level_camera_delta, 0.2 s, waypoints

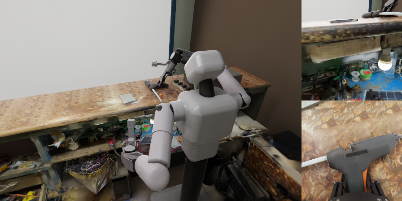R 60 604 1270, -48 87 -5, -6 2 100, 47. L -116 779 916, -5 26 96, 100 1 5, 70. Camera 961, 0 50 86, 100 0 0

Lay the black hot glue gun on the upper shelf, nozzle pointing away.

R501504500500500499456
